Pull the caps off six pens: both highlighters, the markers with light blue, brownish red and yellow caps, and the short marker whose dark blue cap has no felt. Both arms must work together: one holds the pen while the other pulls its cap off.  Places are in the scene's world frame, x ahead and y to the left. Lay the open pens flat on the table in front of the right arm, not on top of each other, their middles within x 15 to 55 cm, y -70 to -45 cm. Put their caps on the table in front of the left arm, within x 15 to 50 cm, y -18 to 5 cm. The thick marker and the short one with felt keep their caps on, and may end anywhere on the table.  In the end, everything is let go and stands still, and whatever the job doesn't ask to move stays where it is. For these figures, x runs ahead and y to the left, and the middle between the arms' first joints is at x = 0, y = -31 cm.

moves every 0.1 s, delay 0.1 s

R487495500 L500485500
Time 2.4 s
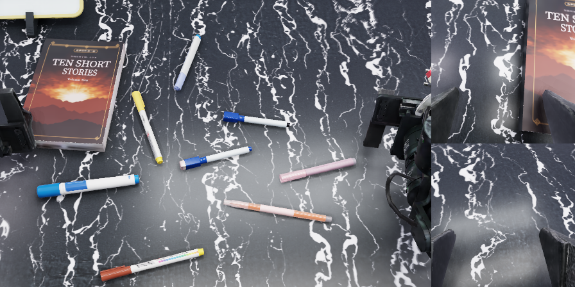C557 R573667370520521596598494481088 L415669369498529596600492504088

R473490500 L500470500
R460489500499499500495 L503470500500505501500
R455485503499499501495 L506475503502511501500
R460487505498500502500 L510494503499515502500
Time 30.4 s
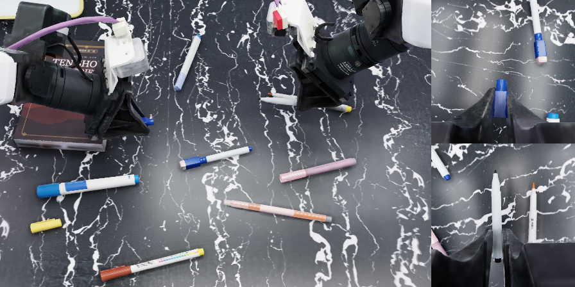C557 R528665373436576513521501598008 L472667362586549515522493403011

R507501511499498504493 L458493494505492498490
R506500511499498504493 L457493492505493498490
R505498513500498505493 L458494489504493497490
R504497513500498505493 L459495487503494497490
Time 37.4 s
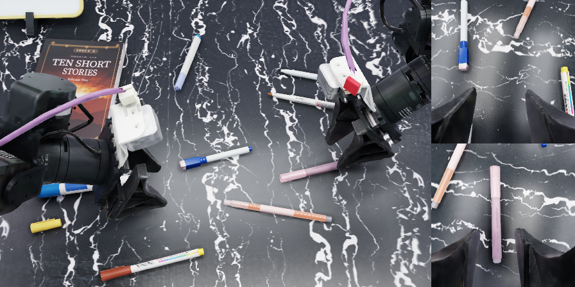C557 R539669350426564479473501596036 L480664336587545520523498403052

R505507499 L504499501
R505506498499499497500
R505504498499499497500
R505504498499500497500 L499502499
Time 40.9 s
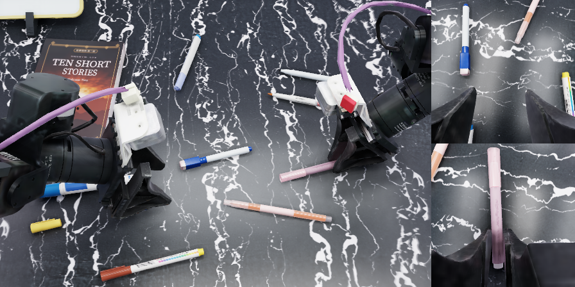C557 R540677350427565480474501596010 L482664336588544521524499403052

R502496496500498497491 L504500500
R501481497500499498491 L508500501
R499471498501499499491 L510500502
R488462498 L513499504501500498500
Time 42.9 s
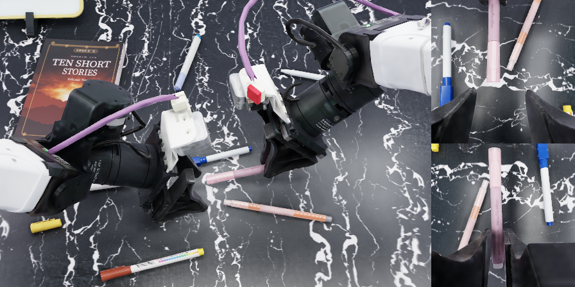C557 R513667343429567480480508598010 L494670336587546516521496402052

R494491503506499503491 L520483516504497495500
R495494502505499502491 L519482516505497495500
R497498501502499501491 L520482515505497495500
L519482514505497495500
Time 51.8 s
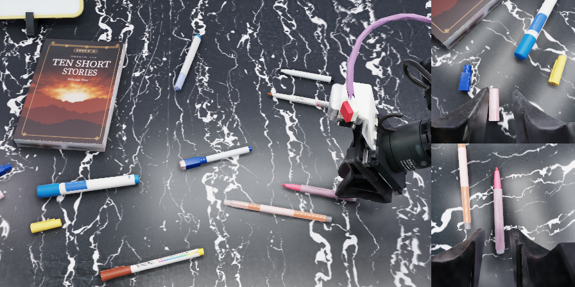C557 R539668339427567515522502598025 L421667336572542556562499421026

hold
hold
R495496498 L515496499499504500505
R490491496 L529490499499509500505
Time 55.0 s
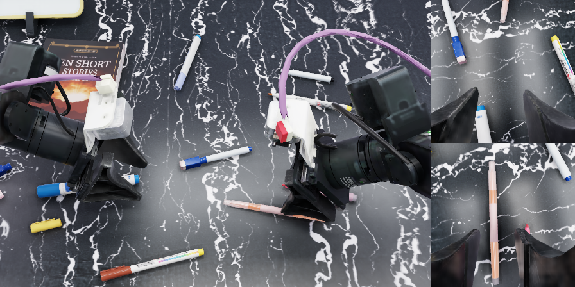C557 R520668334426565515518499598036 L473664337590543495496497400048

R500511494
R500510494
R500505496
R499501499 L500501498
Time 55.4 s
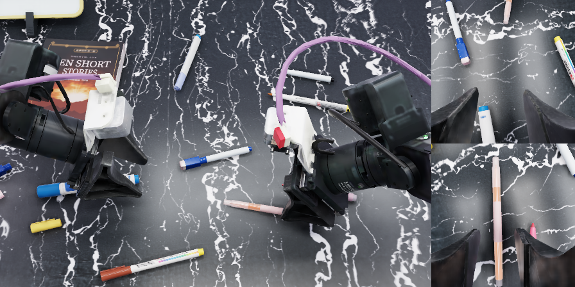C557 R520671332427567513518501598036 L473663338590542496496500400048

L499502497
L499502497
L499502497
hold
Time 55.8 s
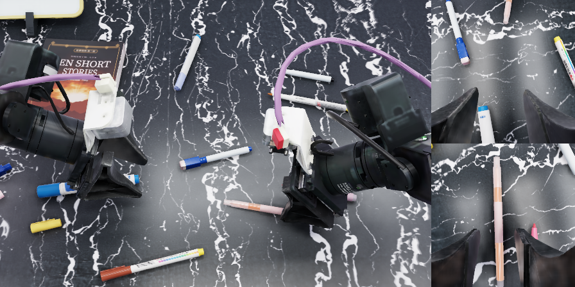C557 R520671332427567513518501598036 L473663338590542496496499400048

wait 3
R500505500
R500511500500499500500
R500516500
R500518500
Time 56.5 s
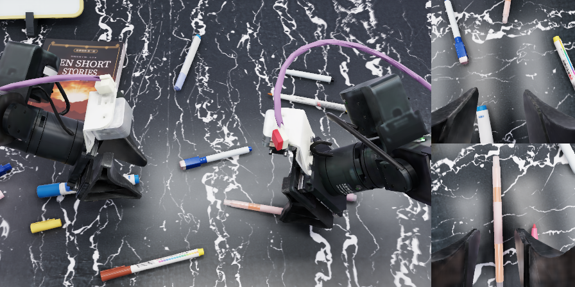C557 R520672332427567512518501598036 L473664337590542496496499400048

R501516500
R502515500501499500500
R505515498500500499500
R508519494498501497500
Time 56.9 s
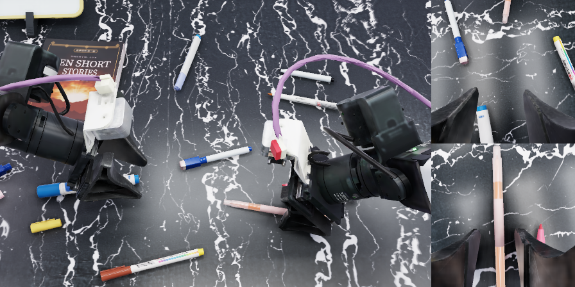C557 R520677332427567512518502598036 L473664337590542496496499400048

R509517492497501496465
R510516491496501495464
R509513490495500495476
R508511491495500496493
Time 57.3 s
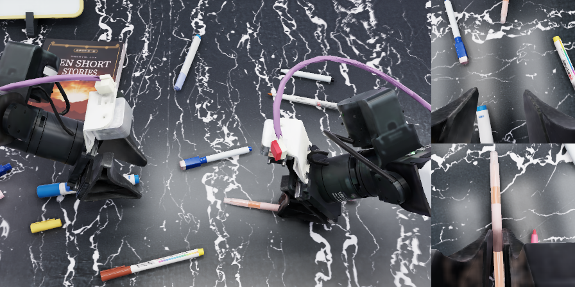C557 R519677333425565514518498598008 L473664337590542496496499400048

R506497492496500497493 L504501499
R504482494496500498493 L508501499
R503472495497499498493 L509502500
R491462502499496499493 L515501501
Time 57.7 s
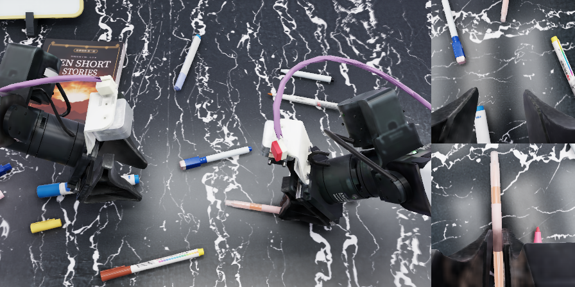C557 R520676332426566513518501598008 L474664336590542495496497400048

R479458508501494500493 L519502503
R479469506500494500493 L517503505
R473483505498494499493 L517504507503499501500
R472496506496495498493 L515505509503498501500
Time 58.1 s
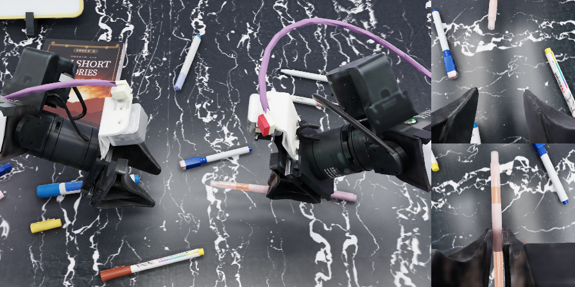C557 R514665335425565511512498599008 L479664335591541493494496400048

R467499508497495498493 L514506509503498502500
R474495510499497499493 L511507508502498502500
R485491509 L515508508502497502500
R493489510502501502493 L518507507502497502500
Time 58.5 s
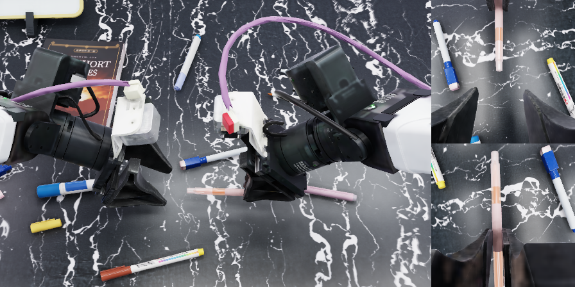C557 R506667335427568503506503600008 L482664335591541493493497400048

R496490508502501502493 L521507507502497502500
R496490508503500502493 L519506508502497502500
R496490508503500502493 L515506510502496502500
R496490508503500502493 L513505511503496502500
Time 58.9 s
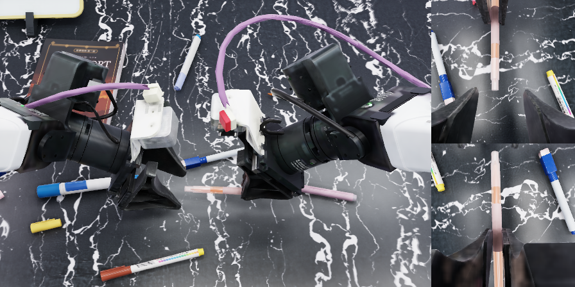C557 R506667335427568503506503600008 L487664334591541492493496400048

R496491507 L513504511503497501500
R498494505 L514503510503497501500
R499497503 L514503511503497501500
L512502511504497501500
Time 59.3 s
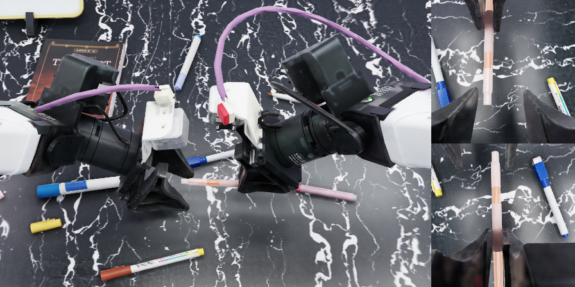C557 R504665336426567504506501600008 L490665333590542492494495400048

L510501512504497500500
L507500513505497500500
L506500513504498500500
L505501512504498501500
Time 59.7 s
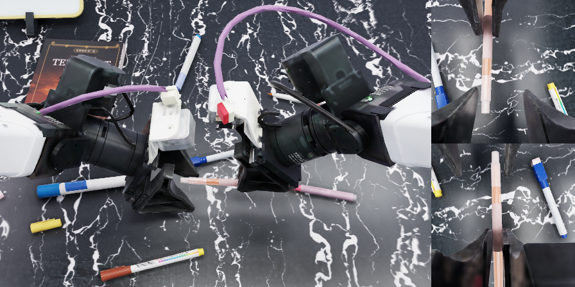C557 R504664337425567504506501600008 L491665333590542493494495400048

L505501512504498501500
L505500511504498500500
L505496510504499499500
L504495508504499499500
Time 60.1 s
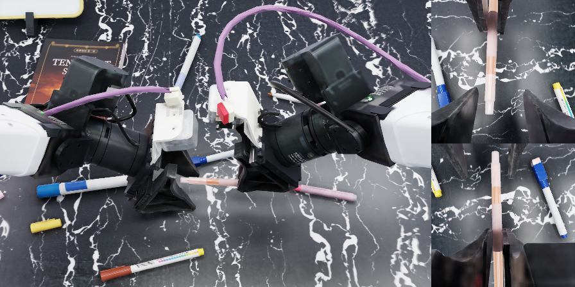C557 R504664337425567504506501600008 L492667335590544494496496400048

L503496505
L501498501
hold
L499501498
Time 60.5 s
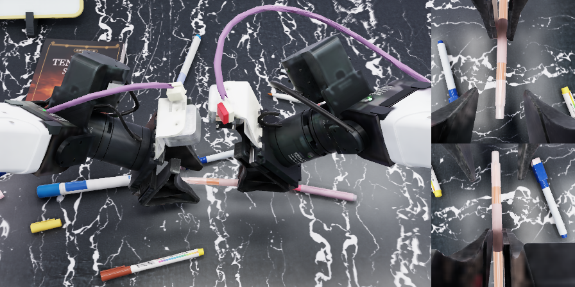C557 R504664337425567504506501600008 L493666337590543496496499400048

hold
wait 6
L499500499499500500460
L499500499499500500460
L499500499499500500463
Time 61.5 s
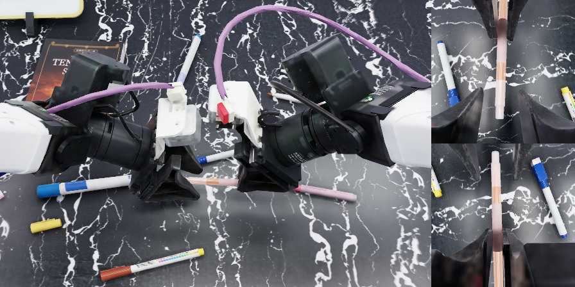C557 R504664337425567504506501600008 L493666337590543496496499400023

L499500498499501500492
L499500499499501500493
L499500498499501500493
L499500498499501500493
R502501499499501499493 L498500499499500501493
R505501499499502497493 L495500499499499502493
R507501498498503496493 L493500499498498503493
R510502498498505494493 L490500499498497504493
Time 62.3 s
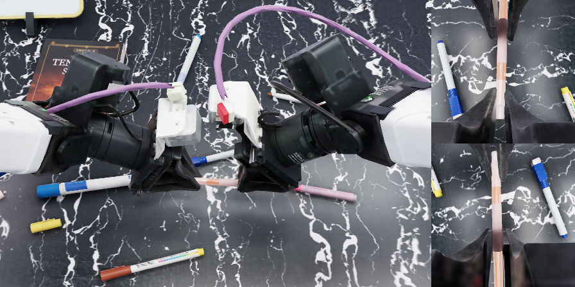C557 R504664337425567504506501600008 L493666337590543496496499400008

R513503498498506493493 L488499500498496505493
R516504499498507491493 L486500501498495505493
R520505499497509489493 L484500503498494506493
R525506498497510487493 L482501504497493507493
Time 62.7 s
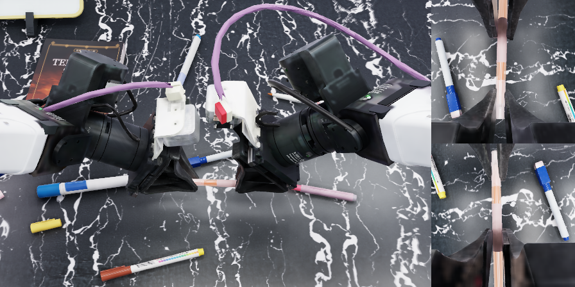C557 R503663336425566503505502600008 L492665336590544497497498400008

R532509497496511486493 L478503504497492507493
R539511497496512485493 L473505505496492508493
R551513502496513486493 L459509503497491507493
R561514506496513488493 L448511500498491506493
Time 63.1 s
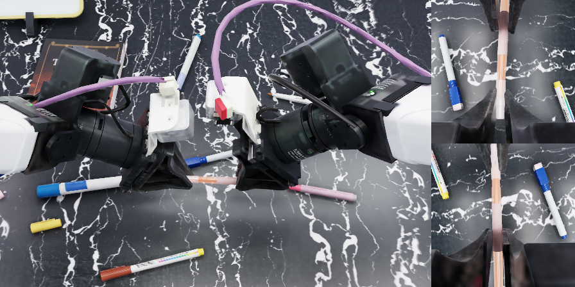C557 R505662336427568505508502600008 L489663336589546499501497400008

R557511506498509493493 L451509494500494503493
R547510505499504497493 L455506486501497500493
R540509507498500499493 L458503481502500498493
R533509507498498501493 L461503478501501497493
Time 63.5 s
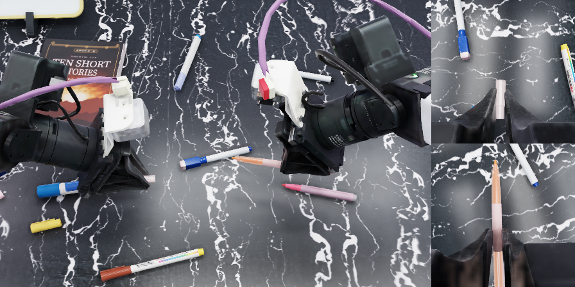C557 R521663344432572515521499598008 L474665337587549508511496401008

R530509511497498503493 L461501476501501496493
R527507514498497504493 L461501474501502496493
R524504515498497505493 L463502473500502496493
R519512511499497506493 L471512475500502495493
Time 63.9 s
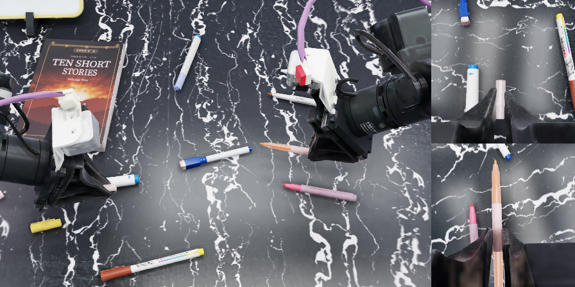C557 R531665351432571517524499597008 L460664333587547513516499401008

R512520504499498507493 L479521475500502494493
R505526496498497506493 L490527478499503494493
R501528493499498505493 L497528485499503495493
R499528490498498503493 L502523492501503496493
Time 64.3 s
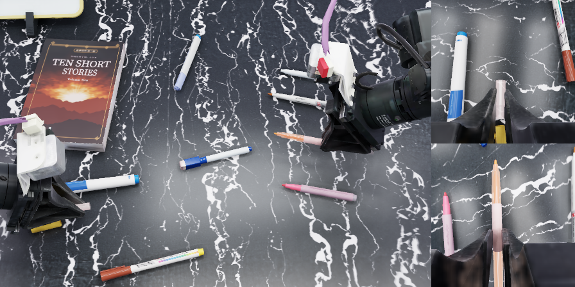C557 R536669356429568518524499597008 L453670328588545514517497401008

R499526489498498503493 L503519497503502497493
R499523491498499502493 L502516500504501497493
R499522490498499502493 L502515501503501497493
R500519489497499502519 L502513501502501497519
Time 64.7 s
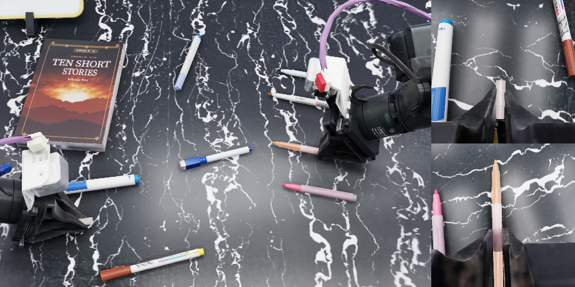C557 R536675356428567518523498597008 L453676326589545512515497401008

R500517488497499502519 L501512500502501498519
R500489488496499502517 L499488497501500500517
R500465485495500501500 L497465497
R501466484494500501500 L496466496
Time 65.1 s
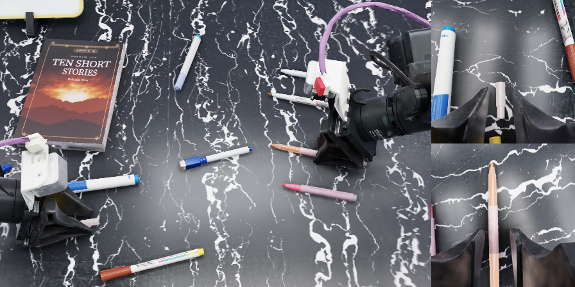C557 R535676357427566518522497597026 L455675327591540512514498401025

R500470487496500501500 L497474499
R501487485495500501500 L497495494495500502500
R501502481492500501500 L498506491492500502500
R501503484493500501500 L498505495495500502500
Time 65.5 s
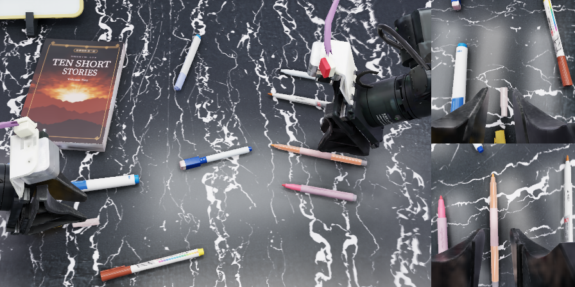C557 R535668357427566519522496597026 L454666327590540514514501401026

R501502486494500501500 L497503498498500502500
R501501488495500501500 L498502500
R501500491497500501500 L498501501
R500500494 L499500503
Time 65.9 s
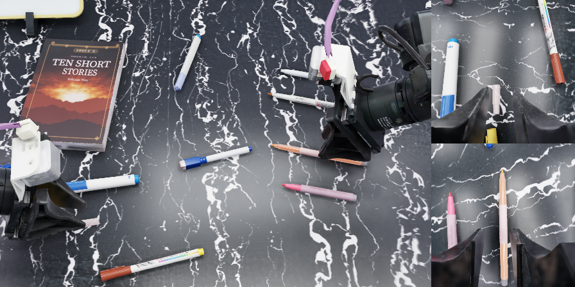C557 R535668355427567516522500598026 L454667326590542512514498401026

R500499496 L499500502
R500500498
hold
hold
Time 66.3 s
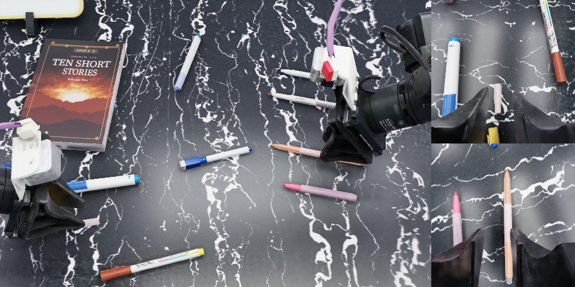C557 R535668354427566516522501598026 L454667326590543512514498401026

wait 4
R497496504500498500500 L507494513500494500500
R495492507500496500500 L513488526500489500500
R493489509500494500500 L517485534500485500500
R490487514500493500506 L521488540500483499500
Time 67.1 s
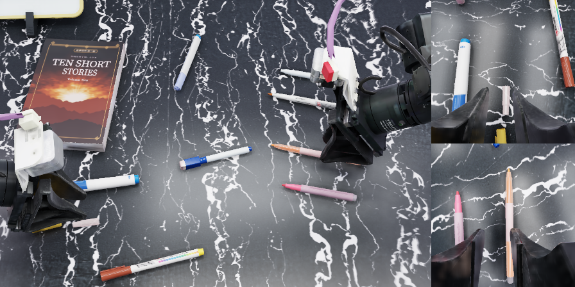C557 R535667354427566515521501598026 L455665330589543517519499402026

R488490514500492500506 L522494544498481499500
R487493512498492500500 L522499545498480498500
R485494510498491500500 L522502546498476498500
R484494510498490500500 L521499549500473498500
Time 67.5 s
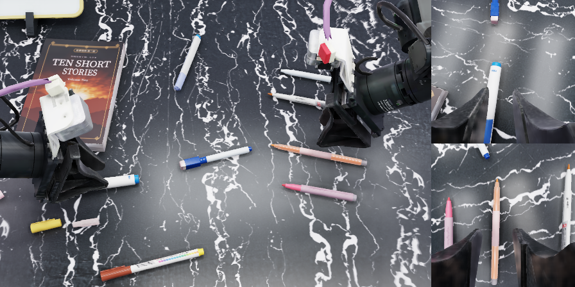C557 R534664358426566512516500599031 L461664341585544528532498405026

R484494511499489500506 L522496551502470498505
R484495511499488500506 L521495552503469498505
R484495510498488500508 L521492555504468498505
R484495509498488500500 L520486559506467497500
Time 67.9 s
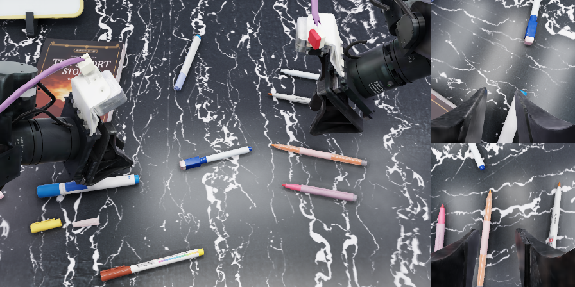C557 R531662363425566506508500600037 L467668351575549544552496415030

R484495509498488500505 L521481562507467497500
R484495508498488500500 L521480561508467496500
R484496508498487500505 L520482558507467496500
R484497507497487500500 L520484556507467496500
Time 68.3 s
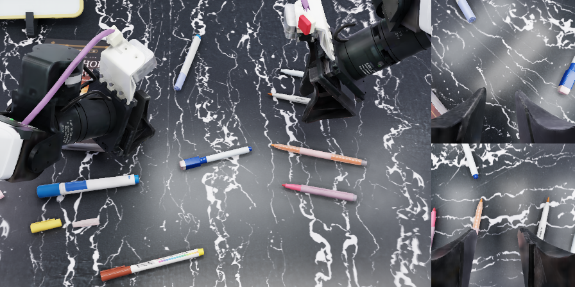C557 R528660367425566499498499600043 L473668366560550562572499431031

R484497506497487500506 L519484554507467496500
R484497505497488500500 L519483553507468496500
R487498500497491500500 L512484539507475495500
R487498500497491500500 L510486534506477496505
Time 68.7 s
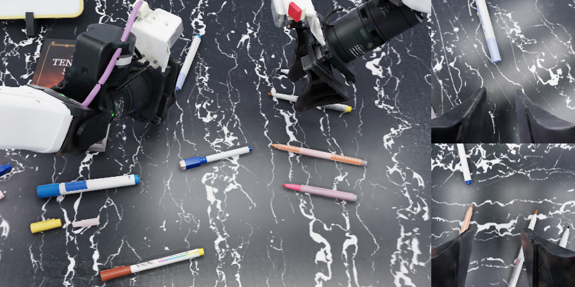C557 R524658372426566492489499599049 L480668381542549576587502451031

R488498499497492500500 L507490527504478496505
R488498502497492500500 L511490528504480497500
R489500500497493500500 L511491522504483497500
R491501497496495500500 L506497512503488497500
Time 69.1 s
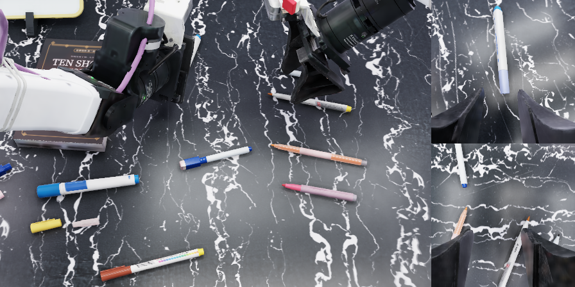C557 R523657374426566489483498598049 L482666389529547583594503466036

R492502495496496500500 L502502506503491497500
R493502495497497500500 L501505502503494497500
R493502496497497500500 L503504502503495497500
R492502497497498500500 L504503502504496496500
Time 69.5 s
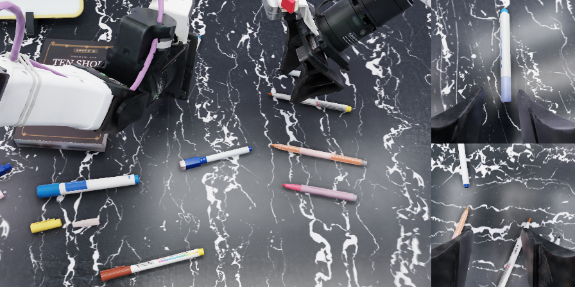C557 R522657373427566486481499598049 L482669391523548584596503472036

R493502498498498500500 L505502502505497496500
R496502498 L505503502505497496500
L505501501505497496500
L504500500504497496500
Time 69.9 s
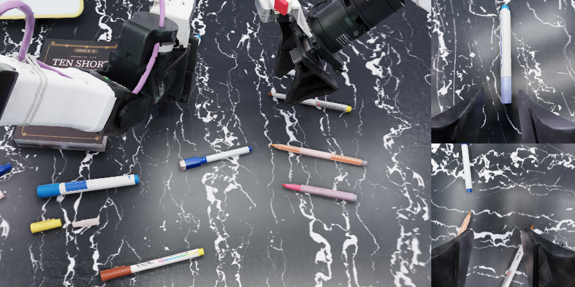C557 R520658372427566483479501598049 L482671391523548585596503472036

L503498500504497496500
L504497500504497496500
L503497500504497497500
L503497499504497497500
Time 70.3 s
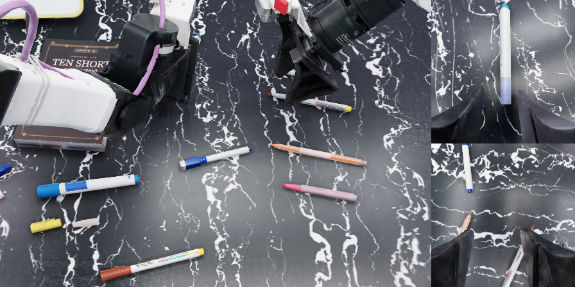C557 R520658372427566483479501598049 L482671392523548585596503473036

L503497500504497497500
L504497500503498497500
L503496501503499498500
L501496502
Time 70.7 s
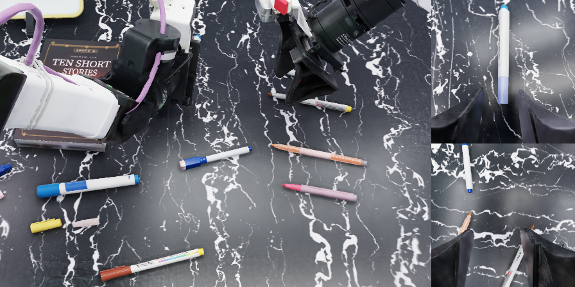C557 R520658372427566483479501598049 L483671391522545586597502475036

hold
hold
hold
hold
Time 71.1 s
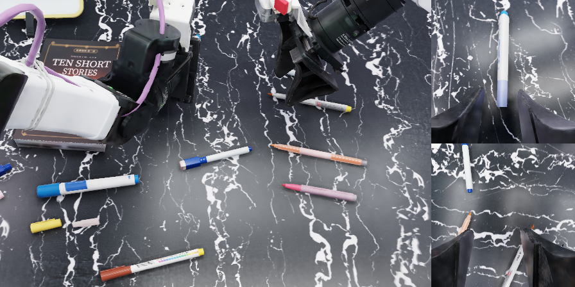C557 R520658372427566483479501598049 L483670392522544587597501475036

L501507501
L503513502
L503519501
L502522500498500501500
L500519498498500501500
L499516496498501502500
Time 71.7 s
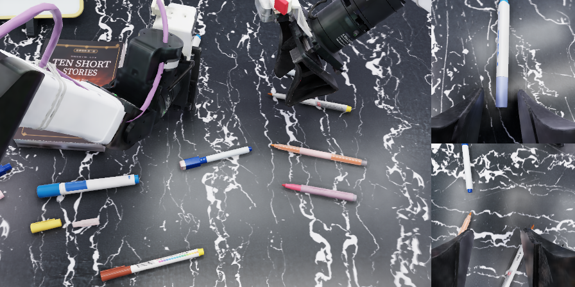C557 R520658372427566483479501598049 L484676392521545587597502475036

L497522492496501503500
L495528489494501504500
L495526490494501504464
L496523490493501505464
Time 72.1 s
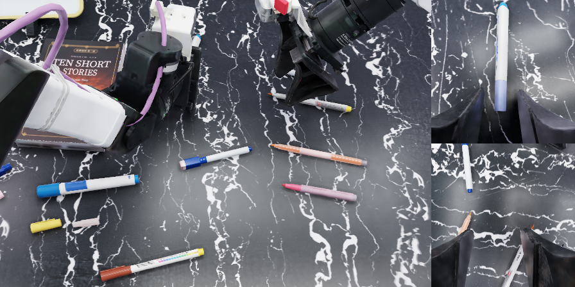C557 R520658372427566483479501598049 L484676393522542588597500476030

L495520491493501505476
L496516492494501505491
R493499498 L497501494495501504491
R486499497 L498487496496501503491
R480498495 L499472498497501503491
